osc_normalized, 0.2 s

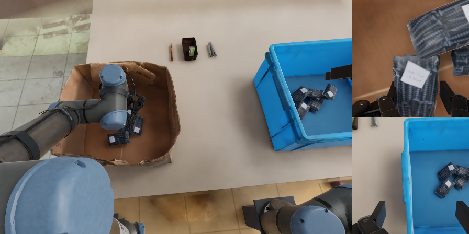R 375 -421 425, 46 -4 -89, -4 -100 2, 88. L 502 241 43, 7 9 -99, -87 49 -1, 56. Camera 119 55 835, 39 -5 -92, -9 -100 2

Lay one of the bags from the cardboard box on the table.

[0.000, 0.000, 0.000, 0.000, 0.000, 0.000, -1.00, -0.004, 0.000, 0.015, 0.000, 0.000, 0.000, 0.65]
